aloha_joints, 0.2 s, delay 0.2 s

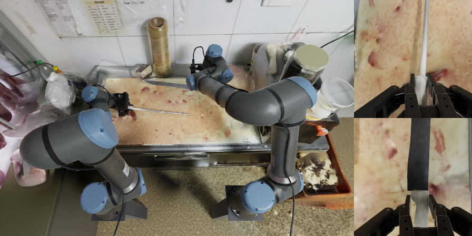R joints -66 -121 -92 -52 97 -64, 656 -153 88, 3 14 -99, 100 -4 3, 34. L joints -67 -98 -131 -33 62 116, 513 269 91, 29 -39 -88, -95 2 -32, 25. Camera -108 -28 1092, 48 2 -88, 0 -100 -2
[-1.165, -1.719, -2.283, -0.582, 1.080, 2.018, 0.29, -1.153, -2.111, -1.599, -0.915, 1.696, -1.123, 0.39]

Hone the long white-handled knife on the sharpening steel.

[-1.195, -1.758, -2.242, -0.659, 1.119, 1.959, 0.00, -1.127, -2.138, -1.588, -0.939, 1.659, -1.123, 0.00]
